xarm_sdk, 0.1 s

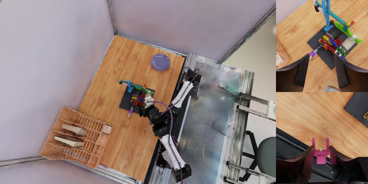R 113 80 56, 38 26 -89, 58 -81 1, 39. L 271 62 258, 72 -56 -42, -66 -74 -14, 57. Camera 214 303 1349, 10 -28 -95, -94 -34 0
right.set_servo_cartesian([113.0, 79.5, 56.4, 179.4, -27.6, 36.0])
right.set_gripper_position(393)
left.set_servo_cartesian([270.7, 61.5, 257.6, -161.4, -63.8, -58.2])
left.set_gripper_position(577)

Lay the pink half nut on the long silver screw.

right.set_servo_cartesian([112.8, 79.6, 56.4, 179.5, -27.6, 36.0])
right.set_gripper_position(0)
left.set_servo_cartesian([264.4, 45.8, 278.7, -136.2, -57.2, -86.8])
left.set_gripper_position(575)
